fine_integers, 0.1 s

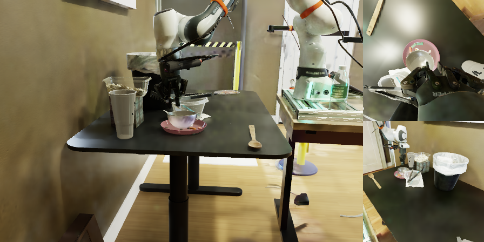R 566 335 114, -8 -8 -99, 74 66 -11, 34. Camera 328 1552 388, 16 -95 -27, -99 -17 0
56581,33534,11353,-12666,-28239,1580,3445

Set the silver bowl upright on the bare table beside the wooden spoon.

57798,33570,10660,-11915,-28517,2129,3390
